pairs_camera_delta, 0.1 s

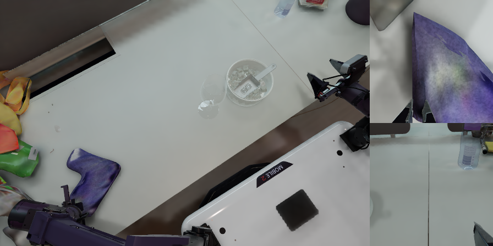R 437 -170 767, -53 -70 47, 84 -50 20, 92. L -309 270 692, -19 31 93, -26 -93 26, 9. Camera 799, 0 -29 -96

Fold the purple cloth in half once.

L: position x=+3 y=-25 z=-33 rotation rx=-1.4 ry=-9.4 rz=+7.0 grip=-9
